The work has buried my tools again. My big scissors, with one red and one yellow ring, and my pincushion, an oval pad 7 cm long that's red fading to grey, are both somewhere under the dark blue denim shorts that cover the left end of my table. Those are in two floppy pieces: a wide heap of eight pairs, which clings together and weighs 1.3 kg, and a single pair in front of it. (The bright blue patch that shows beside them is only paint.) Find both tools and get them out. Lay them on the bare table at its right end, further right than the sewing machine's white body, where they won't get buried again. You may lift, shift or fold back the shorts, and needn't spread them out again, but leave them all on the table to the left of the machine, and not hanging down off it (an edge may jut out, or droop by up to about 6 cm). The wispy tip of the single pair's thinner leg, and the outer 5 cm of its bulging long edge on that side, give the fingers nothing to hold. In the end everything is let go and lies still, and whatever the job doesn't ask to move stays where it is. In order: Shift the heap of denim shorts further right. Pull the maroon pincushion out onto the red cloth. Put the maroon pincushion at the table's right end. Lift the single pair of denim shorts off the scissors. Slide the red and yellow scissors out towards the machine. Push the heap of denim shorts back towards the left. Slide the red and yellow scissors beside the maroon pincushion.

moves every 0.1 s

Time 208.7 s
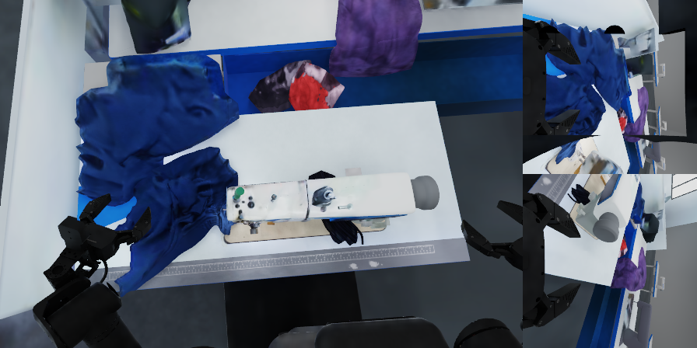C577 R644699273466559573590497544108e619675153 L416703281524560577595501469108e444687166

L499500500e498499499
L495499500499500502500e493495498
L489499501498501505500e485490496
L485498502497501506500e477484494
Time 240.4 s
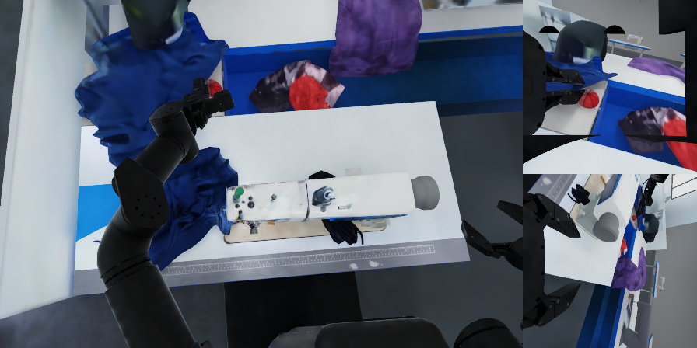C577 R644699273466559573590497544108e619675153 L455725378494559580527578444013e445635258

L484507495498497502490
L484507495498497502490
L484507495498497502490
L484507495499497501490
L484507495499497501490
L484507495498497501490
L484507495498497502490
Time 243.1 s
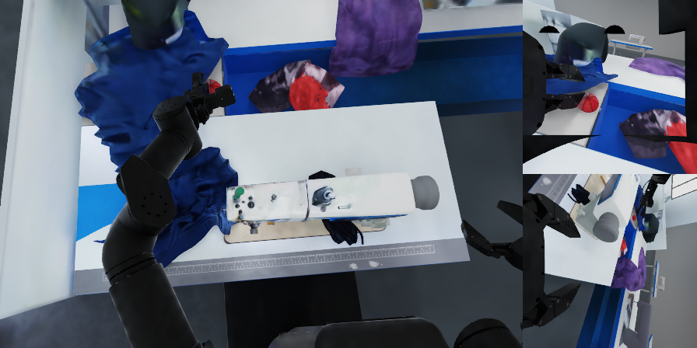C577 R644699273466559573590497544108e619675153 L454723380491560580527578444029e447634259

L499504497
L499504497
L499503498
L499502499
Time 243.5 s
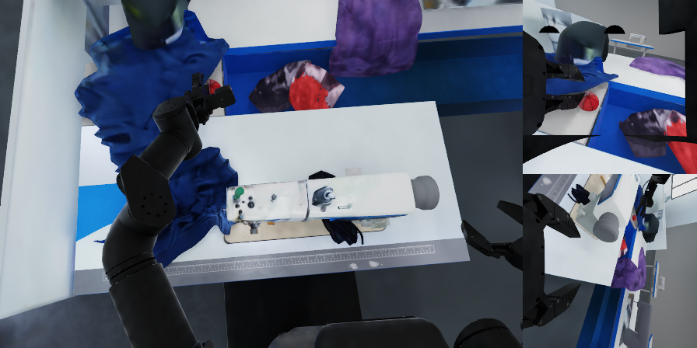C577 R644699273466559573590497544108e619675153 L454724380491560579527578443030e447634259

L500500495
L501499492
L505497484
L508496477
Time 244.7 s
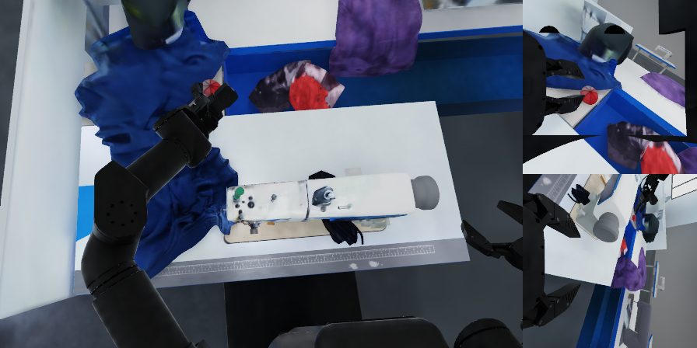C577 R644699273466559573590497544108e619675153 L457722370482563576565565461043e440632256

L508501501501487486508
L508500501501486487506
L508500501501486487508
L509500501501487487506
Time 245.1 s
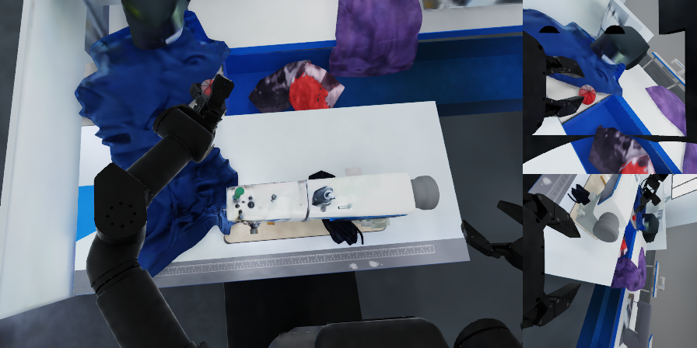C577 R644699273466559573590497544108e619675153 L458722370479566572582552477051e440635256

L509500501502487487508
L509499501502487487506
L508500501501487487508
L507500502501486487506
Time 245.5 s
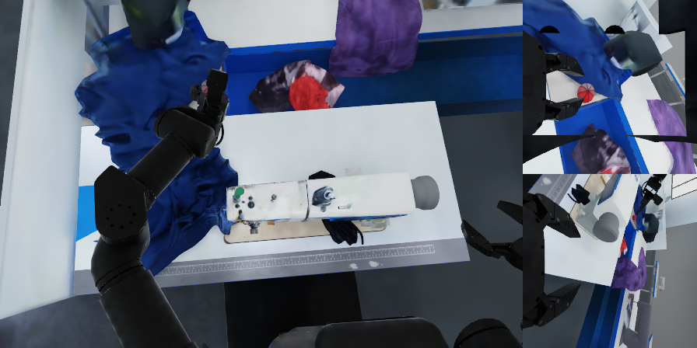C577 R644699273466559573590497544108e619675153 L459722370477570568593536495060e441638256

L508500502502486487508
L509500501502486487506
L508500501501486486508
L509500502502487486506
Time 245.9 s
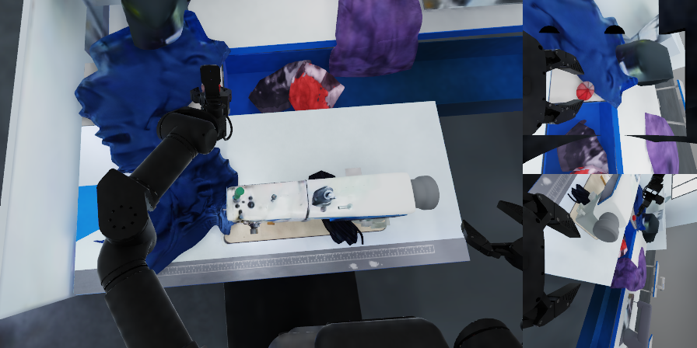C577 R644699273466559573590497544108e619675153 L461721371476573564597518516068e442641255

L508499502502487487508
L508501500501486487506
L508500501501487487508
L509500501502487488505
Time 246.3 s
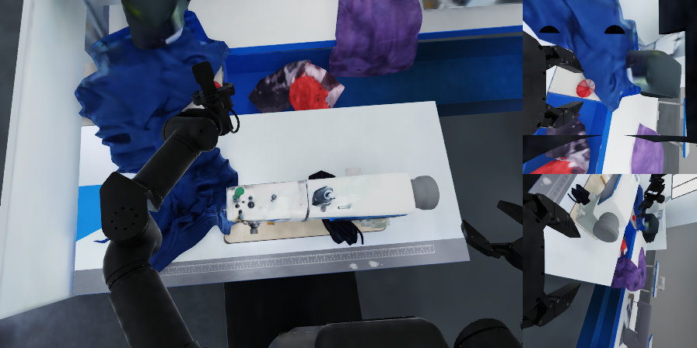C577 R644699273466559573590497544108e619675153 L462721371477577560594501535076e443644255

L506500501501490491505
L507501501501494494500
L504500501501497497500
L505501500
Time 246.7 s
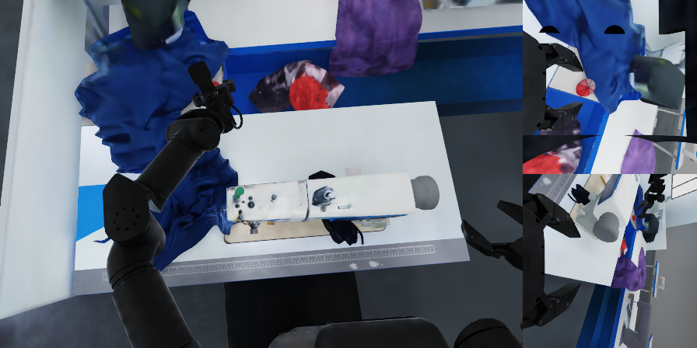C577 R644699273466559573590497544108e619675153 L463721371477578559590494543080e444646255

L505500500
L505500500
L505500500
L504500500
L503500500
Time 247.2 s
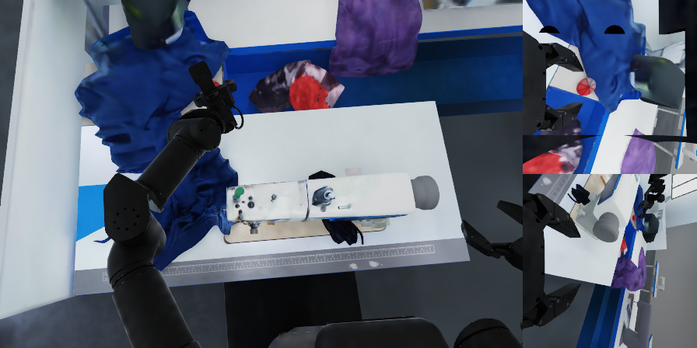C577 R644699273466559573590497544108e619675153 L464721371478578559590494543080e444646255

hold
hold
hold
hold
L499505502
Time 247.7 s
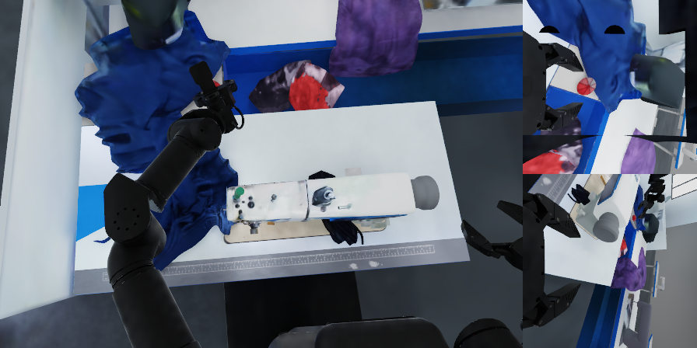C577 R644699273466559573590497544108e619675153 L464721371478578559590493543080e444646255

L499509503
L496516505
L494520506
L495515503
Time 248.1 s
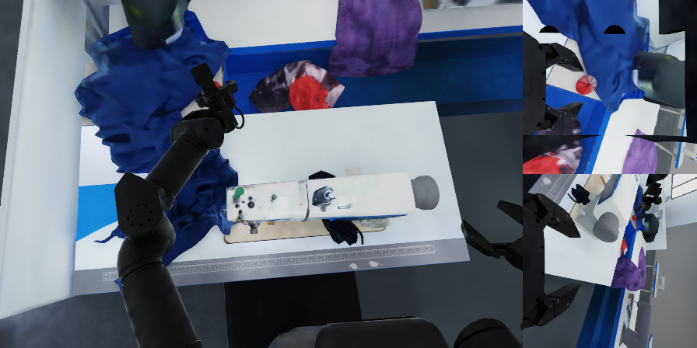C577 R644699273466559573590497544108e619675153 L464727373478578559590493543080e449648256

L495513503
L495511505
L495512504
L495508502
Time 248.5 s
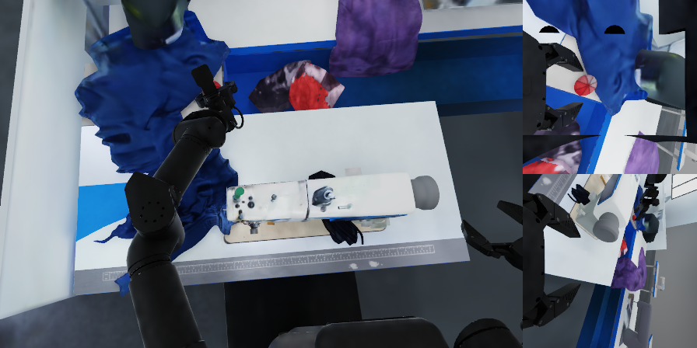C577 R644699273466559573590497544108e619675153 L463731375478578559590493543080e453650258

L495505503
L495504504
L495504504
L495503504
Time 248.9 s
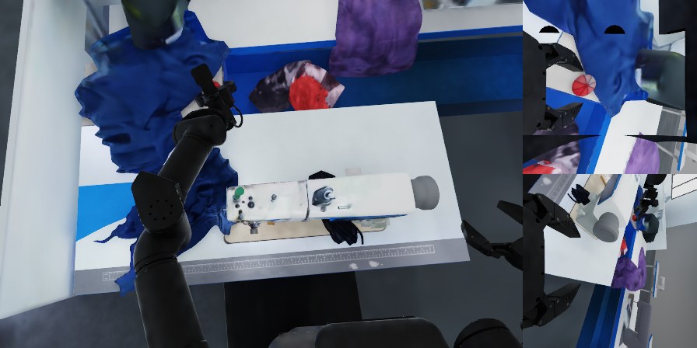C577 R644699273466559573590497544108e619675153 L463732376478578559590493543080e456650259

L496503502
L495502502
L495503503
L496502503
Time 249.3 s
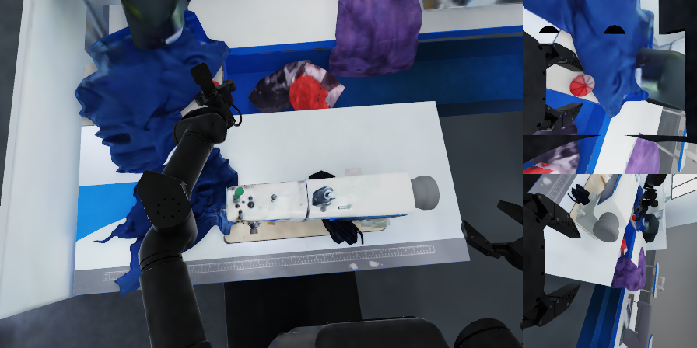C577 R644699273466559573590497544108e619675153 L462733378478578559590493543080e459650259

L496501501
L497501500
L498500500
L498500500
L498500499
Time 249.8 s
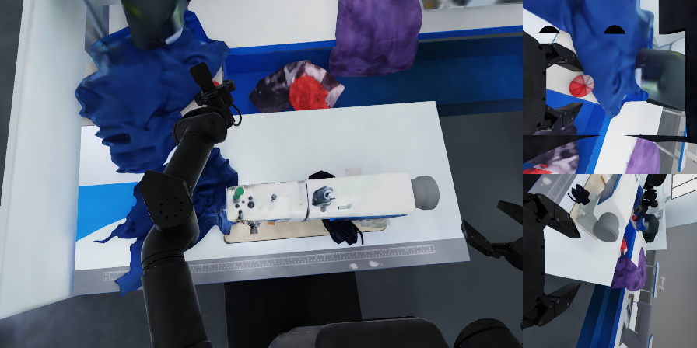C577 R644699273466559573590497544108e619675153 L462734378478578559590493543080e460651259

hold
hold
L500500501500500500460
L500500501500500500460
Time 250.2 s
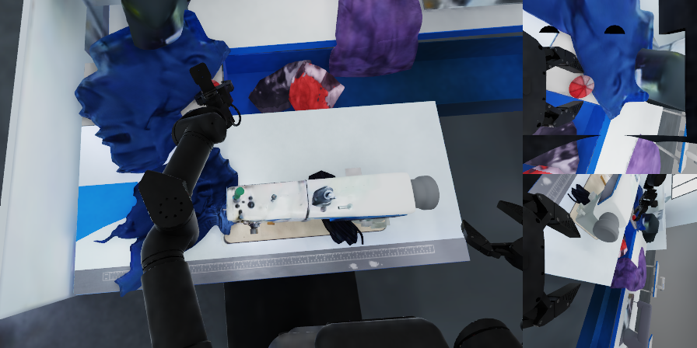C577 R644699273466559573590497544108e619675153 L461734378478578559590493543064e460651259

L500500500500500500468
L499500500500500500486
L499500500500500500490
L499500500500500500490
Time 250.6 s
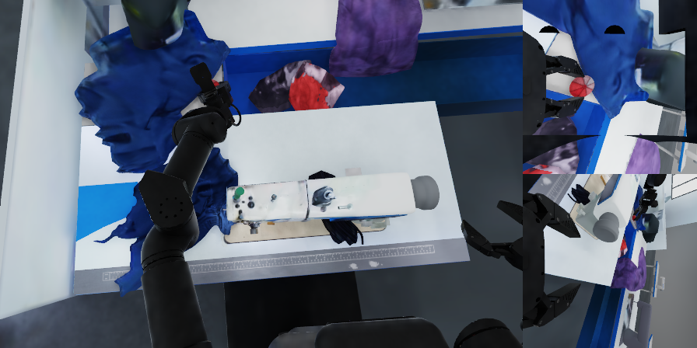C577 R644699273466559573590497544108e619675153 L461734378478578559590493543051e460650259

L499500500500500500490
L500500497
L500499495
L501498490
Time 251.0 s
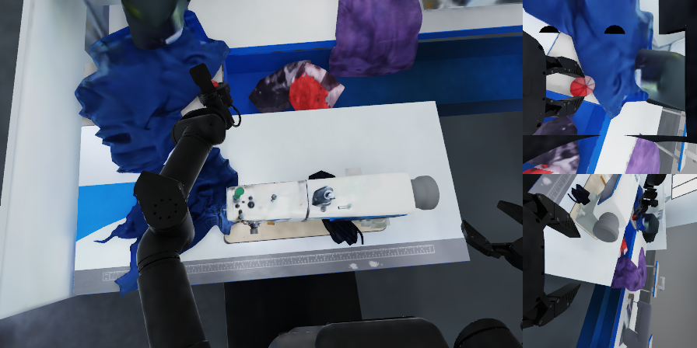C577 R644699273466559573590497544108e619675153 L461733376478578559590493543049e456650258

L502498485500500500491
L504496479500501500493
L506494474
L509490473
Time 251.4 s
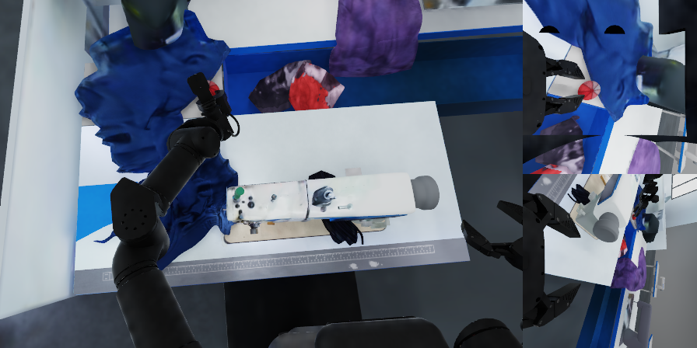C577 R644699273466559573590497544108e619675153 L460731368477578559590494543041e444650254

L512488477
L500500500500500500500
L500500500
L500498496
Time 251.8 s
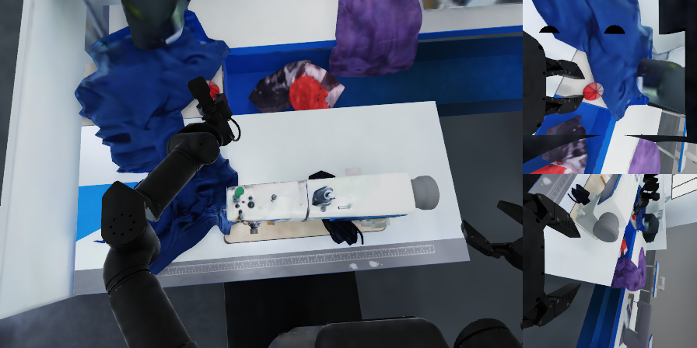C577 R644699273466559573590497544108e619675153 L460729365476578558590495543041e440649251

L503498497
L504499500
L503499500
L502499500
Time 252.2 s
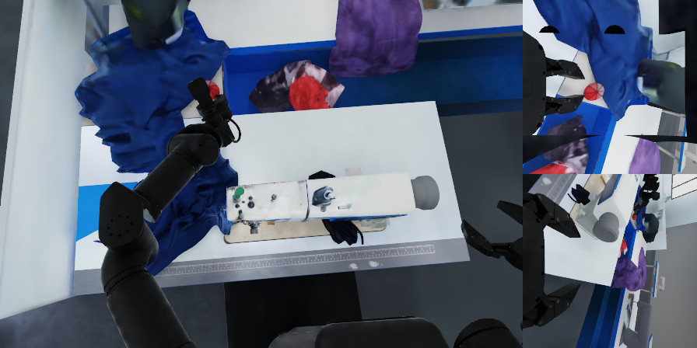C577 R644699273466559573590497544108e619675153 L461729364477578559590495543041e439649251

hold
hold
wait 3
L500500500500500500535
L500500500500500500535
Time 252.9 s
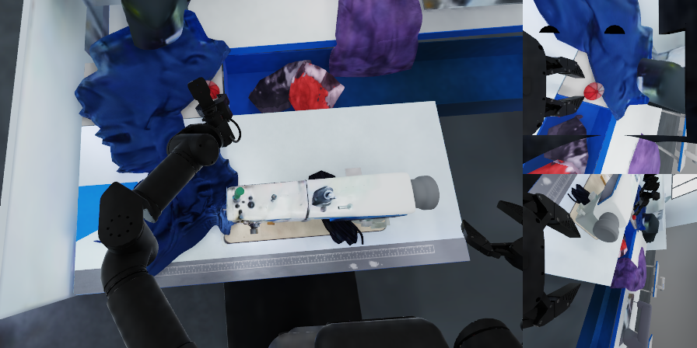C577 R644699273466559573590497544108e619675153 L461729364477578559590494543057e439649251

L500500500500500500527
L500500500500500500511
hold
hold
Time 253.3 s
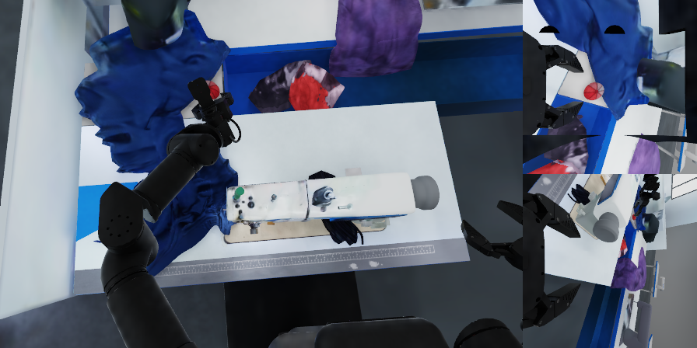C577 R644699273466559573590497544108e619675153 L461729364477578559590494543076e439649251

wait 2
L500502504
L500504508501501501500
L500507514501502502500
L499510517501502502500
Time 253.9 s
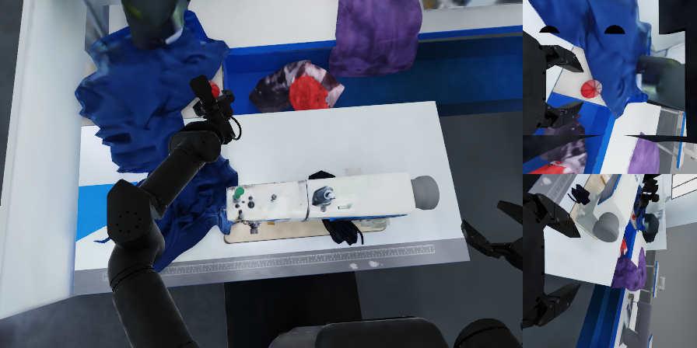C577 R644699273466559573590497544108e619675153 L462731368477576560591495541076e443650253

L498509518501501503500
L496507516501501503500
L497506511
L494504509
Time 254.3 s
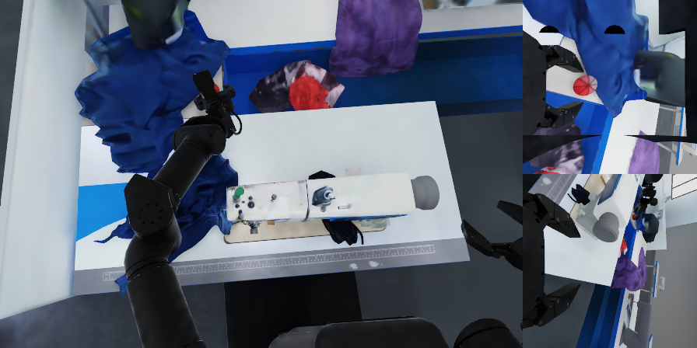C577 R644699273466559573590497544108e619675153 L461733374476575562592496540076e451651256

L495503508
L496502507
L496500506
L497500506
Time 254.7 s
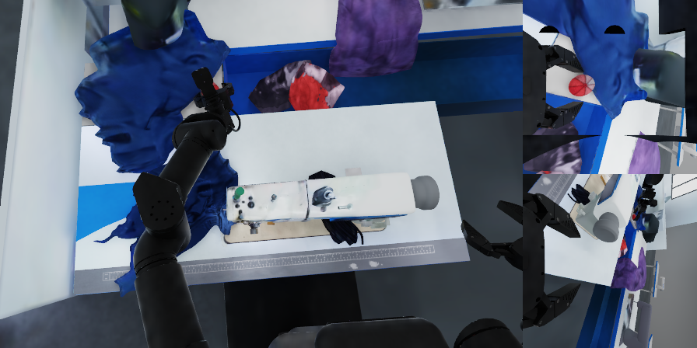C577 R644699273466559573590497544108e619675153 L460734377476575562592497540076e456652258

L497500506
L497500505
L495499504
L494500504
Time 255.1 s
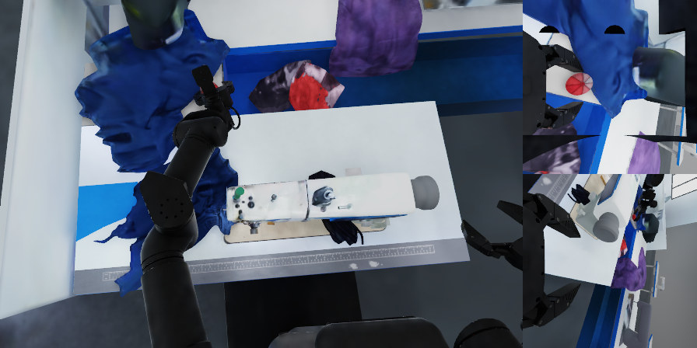C577 R644699273466559573590497544108e619675153 L461734379477575562592496539077e460652259

L494499503
L494499501
L495499500
L495499500
L495499500
L495499500
L495499500
L495499500
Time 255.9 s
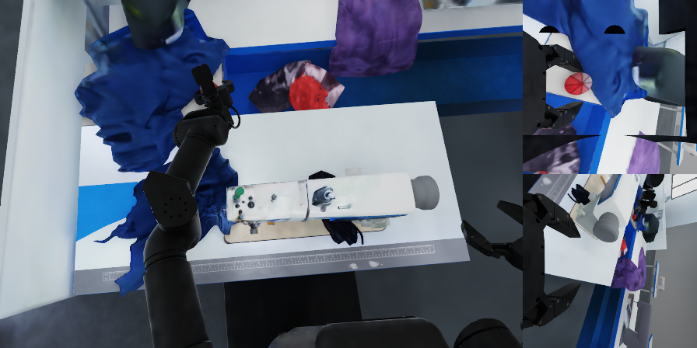C577 R644699273466559573590497544108e619675153 L461734379477575562592496539077e461652259

L495499500501499501460
L495499500501499501460
L497501500500500501461
L502503499499501500477
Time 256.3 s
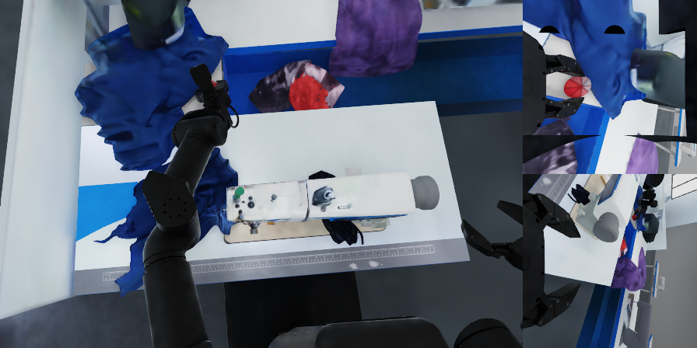C577 R644699273466559573590497544108e619675153 L459734379475574562592497540054e461652259

L502502499500501500477
L502502499500500500477
L502502499
L501502499
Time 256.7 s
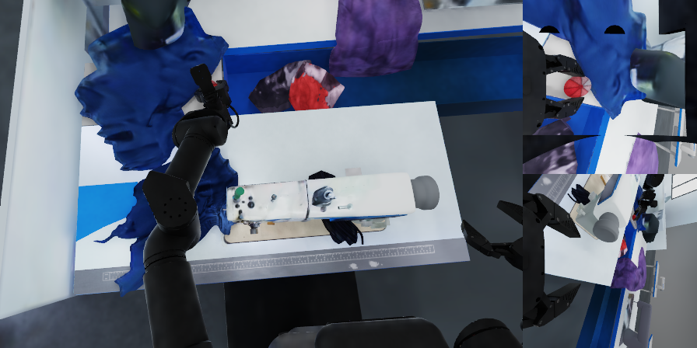C577 R644699273466559573590497544108e619675153 L459734379475574562592497540054e461652259

L501502499
L501502499
L501502499
L501501499
hold
L501501499
L501501499
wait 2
L502501498
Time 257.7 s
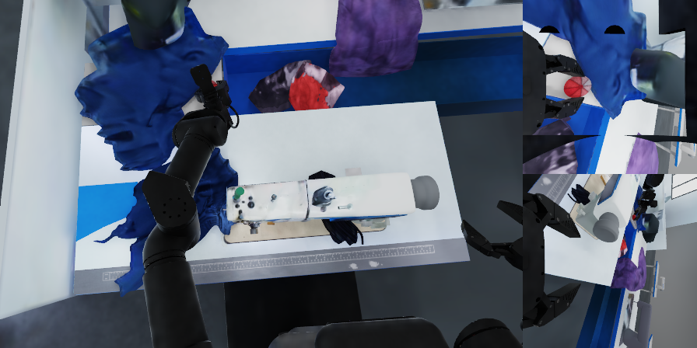C577 R644699273466559573590497544108e619675153 L459734379475574562592497540054e460652259

L503501496
L503500495
L503500495
L503500495
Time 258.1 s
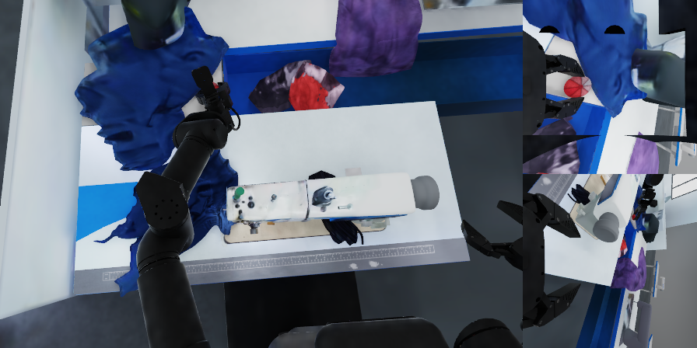C577 R644699273466559573590497544108e619675153 L460734377475574562592497540054e457652258

L502500495
L502499496
L502499496
L502499496
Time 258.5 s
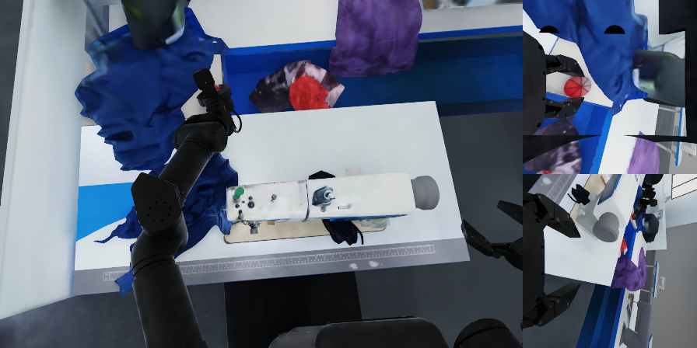C577 R644699273466559573590497544108e619675153 L461733376475574562592497540054e454652257

L502499496
L502499496
L502499496
L502498496
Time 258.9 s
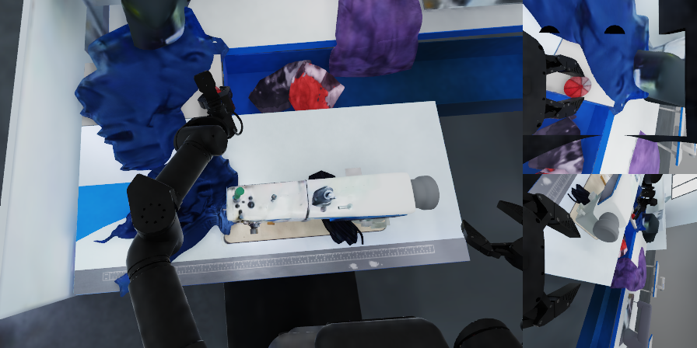C577 R644699273466559573590497544108e619675153 L462733374475574562592497540054e451652256

L502498496
L502498497
L501498499
hold
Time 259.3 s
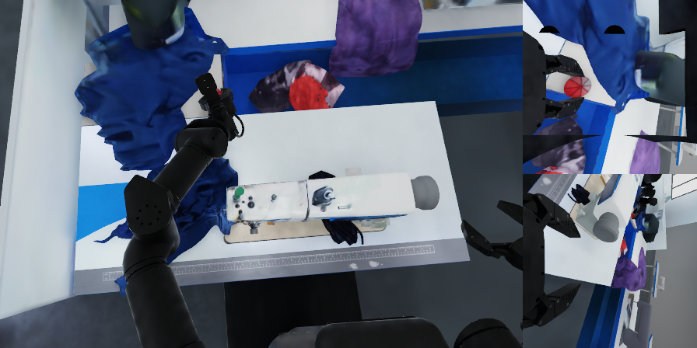C577 R644699273466559573590497544108e619675153 L463733372475575562592497540054e450652255

L499498501
L499498501
L499498501
L499498501
L499498501
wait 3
L502494494
L504488487
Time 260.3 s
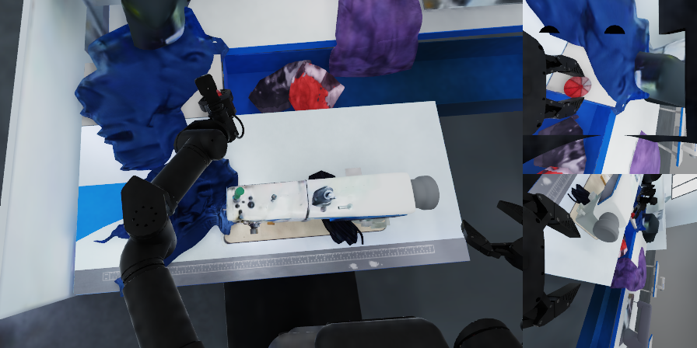C577 R644699273466559573590497544108e619675153 L462732370474575561591498541054e447651254

L510480477
L514473471
L514476475
L513480483
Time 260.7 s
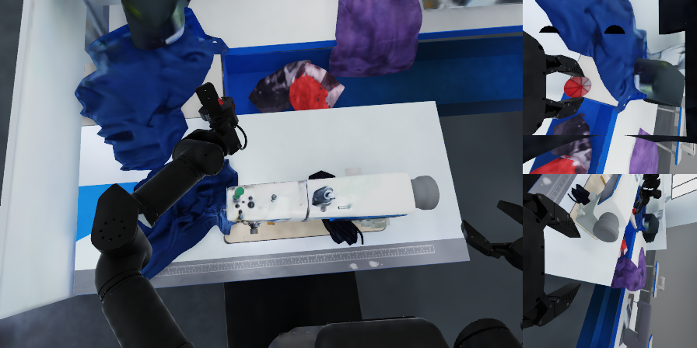C577 R644699273466559573590497544108e619675153 L465724359474575561591498541054e436649249

L508489492
L504495499
L501498501
L500498501
L500498501
L500498501
L500498501
hold
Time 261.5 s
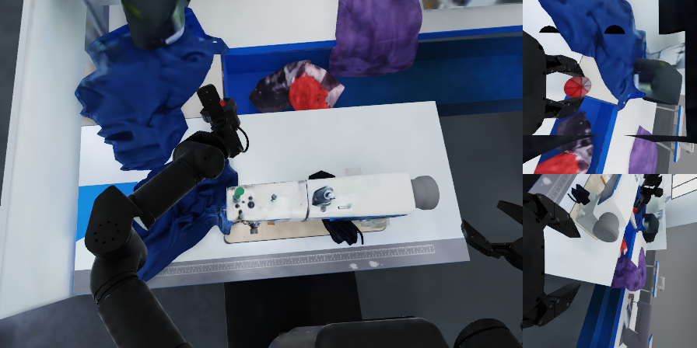C577 R644699273466559573590497544108e619675153 L466723358475574562592497540054e434648248

hold
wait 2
L500499499499503500490
L501499498499505500490
L501499494498509500490
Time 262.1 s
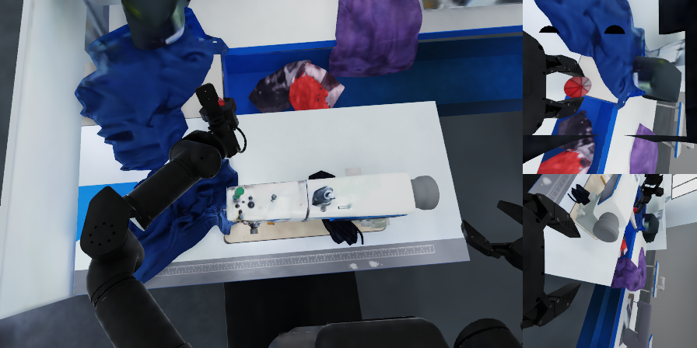C577 R644699273466559573590497544108e619675153 L467722358479575563594497535054e432646247

L503501490496513500490
L501499489496516500490
L502497489496518500490
L501498487495519501490
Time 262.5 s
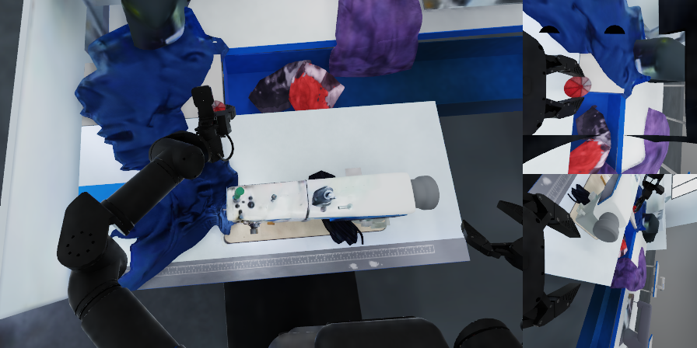C577 R644699273466559573590497544108e619675153 L468721353494579561599499512054e426641244

L502498488495518501490
L505498489496518500490
L507499490498519500490
L508500490499519501490
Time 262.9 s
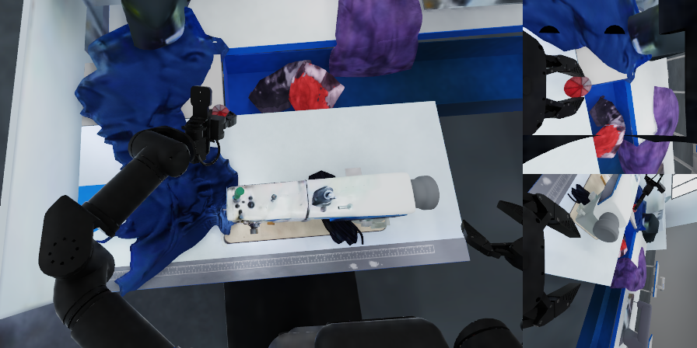C577 R644699273466559573590497544108e619675153 L471720349510581558599499484054e423636242

L512502489500519500490
L516502490500519500490
L515503489500519500490
L516502490500519500490
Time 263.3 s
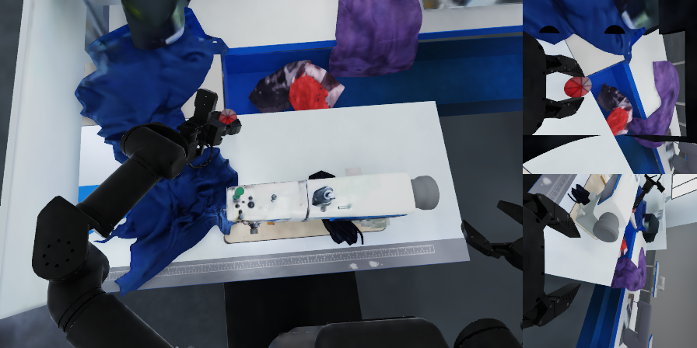C577 R644699273466559573590497544108e619675153 L478721345527580553590499456053e422634242

L515502490500519500490
L515502491501519500490
L516502492501519500490
L519504492500518500490
